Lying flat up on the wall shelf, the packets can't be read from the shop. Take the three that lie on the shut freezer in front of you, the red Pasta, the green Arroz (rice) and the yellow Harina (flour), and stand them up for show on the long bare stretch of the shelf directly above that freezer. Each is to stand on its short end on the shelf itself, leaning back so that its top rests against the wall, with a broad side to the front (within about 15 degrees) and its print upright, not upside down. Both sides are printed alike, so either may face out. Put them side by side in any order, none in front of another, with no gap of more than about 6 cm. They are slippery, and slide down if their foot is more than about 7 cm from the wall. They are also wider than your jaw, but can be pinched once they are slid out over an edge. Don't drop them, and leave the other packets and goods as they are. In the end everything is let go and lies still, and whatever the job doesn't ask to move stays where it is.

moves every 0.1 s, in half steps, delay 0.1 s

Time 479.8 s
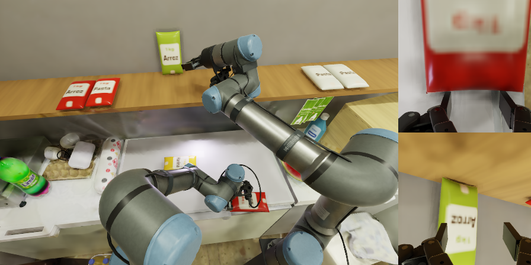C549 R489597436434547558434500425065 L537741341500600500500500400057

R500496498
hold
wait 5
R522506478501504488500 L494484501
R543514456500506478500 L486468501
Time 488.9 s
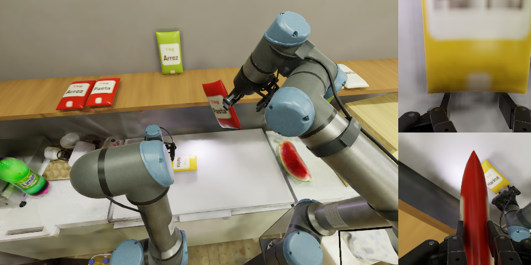C549 R527604380471590532431503427027 L446741396500600500507500400057

R465388603501476548490
R464406619501472548490
R466448637502472542490
R467474645502472536490
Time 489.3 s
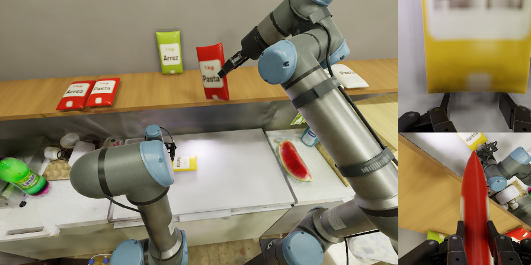C549 R521585399440577524446484418027 L446741396500600500507500400057

R470510650505474529490
R474524650509474525490
R477542646516476522490
R477544646522476518490
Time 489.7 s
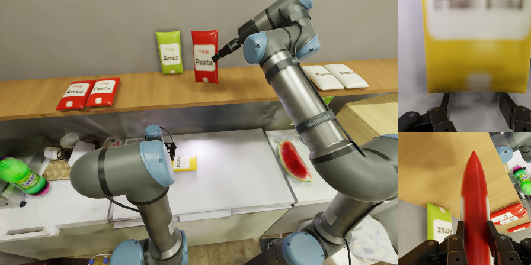C549 R516587427424563515464478409027 L446741396500600500507500400057

R480538621525480515490
R482526599527484511490
R489512549516492506490
R496502522508496503490
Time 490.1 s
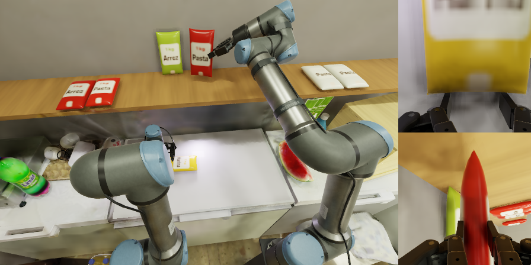C549 R512593448417554514477490403027 L446741396500600500507500400057

R500496498
R500494498
hold
R500496498
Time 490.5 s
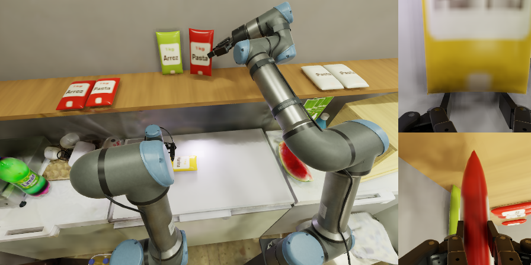C549 R512593449417554514478491403027 L446741396500600500507500400057

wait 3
R497504510 L509500511500514500500
R494510521496500500490 L520500522500526500500
R490522541494500501490 L539500536498546500500
R489530551490500501490 L550502543498556500500
R489534545494500501490 L560502542498564500500
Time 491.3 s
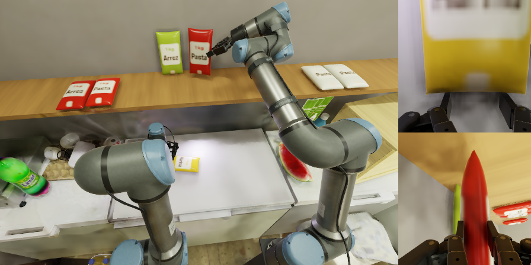C549 R511595453416553513478489403027 L450741401500600500488500401057

R492532535 L562502539500564500500
R496528520 L567500529500562500500
R499522514 L570500525500562500500
R500512504498500500517 L561502514498552500500
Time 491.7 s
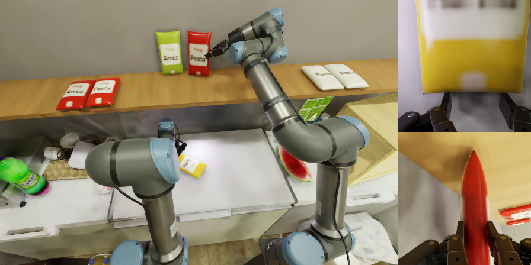C549 R510600459416553512478487403027 L462741408500600500449500414057

R500508502498500500517 L552502507498544500500
R500506502498500500517 L536502500500528500500
R500506502498500500510 L526500497500518500500
R502506502 L506482503500508500500
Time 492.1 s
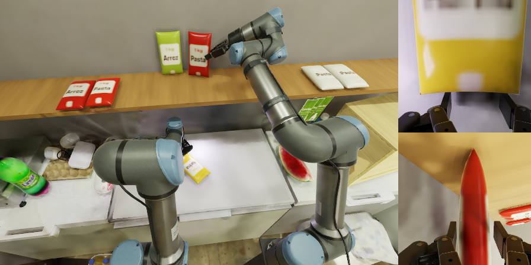C549 R510600459416553512478487403044 L471741409500600500429500429057

R502508502 L493466507
R502506502 L492426497500482500530
R504504502 L498402480500462500530
R518502500 L510424445502422500530
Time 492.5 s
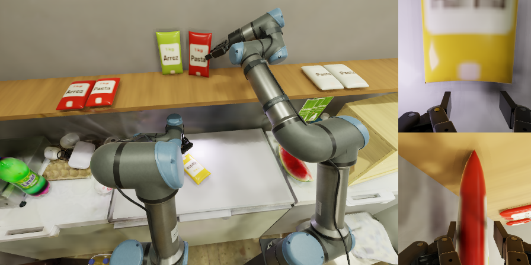C549 R510601459416553511478486403044 L471733409500600499432499427064

R530502497 L516466423502396500517
R548502485502506500460 L522498404500376500500
R557500476504512500460 L520496406500376500500
R542506462508524499460 L522498406500378500500
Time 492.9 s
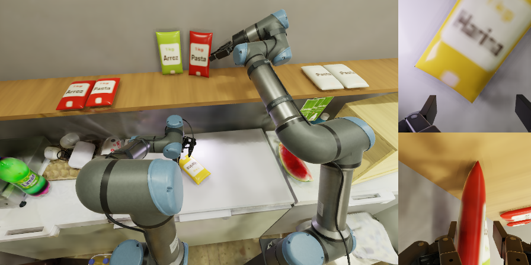C549 R516602458416553513476486404035 L474727395500600500491500400087

R521510454512534499474 L520498408500378500500
R485516450518548502489 L518498421500398500500
R465516454520558502500 L515498437500418500500
R444514480518552502500 L507498467502458500500
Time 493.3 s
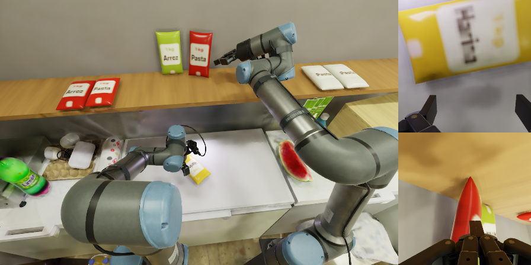C549 R518605451423551537454494412001 L477726380500600500559499419087

R439508504514542501500 L501500486500482500500
R459504530508522501500
R478500536502510500500
R495498544
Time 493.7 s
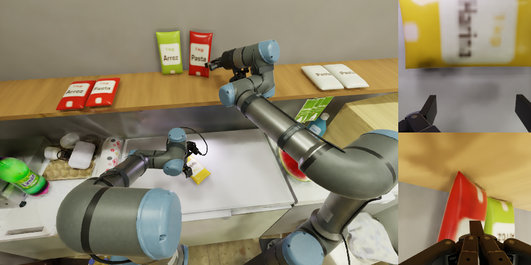C549 R509607452434547558434500425001 L478726377500600500569500428087

R495500544
R498502536
R497502530
R498502516
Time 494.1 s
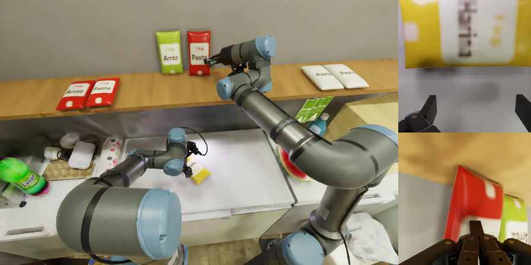C549 R508607459434547558434500425000 L478726377500600500569500428087

R499502508
R504502482
R506502462
R517490431502500500540
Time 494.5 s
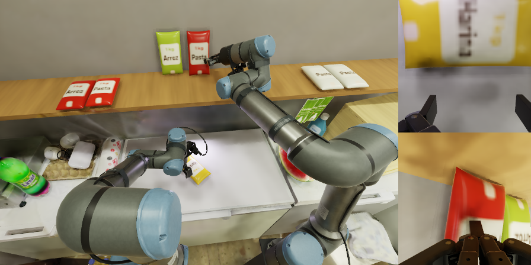C549 R508607459434548558434500425000 L478726377500600500569500428087

R529476415502498502540
R549456413502498502540
R562440422500500502540
R562442440500500500539
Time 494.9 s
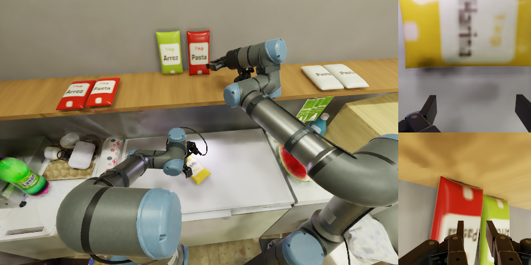C549 R514603445433547558435500424033 L478726377500600500569500428087

R551454451500500500527
R527476475500500500514
R511488487
hold
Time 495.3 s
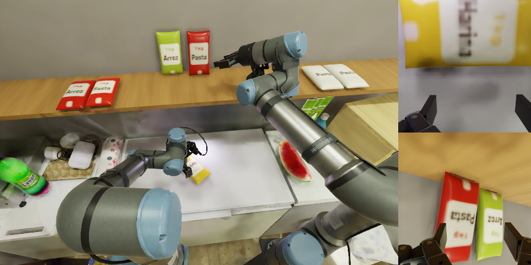C549 R522596438433547558434500425066 L478726377500600500569500428087

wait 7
L500510500
L502522500
L502542502
L502554502
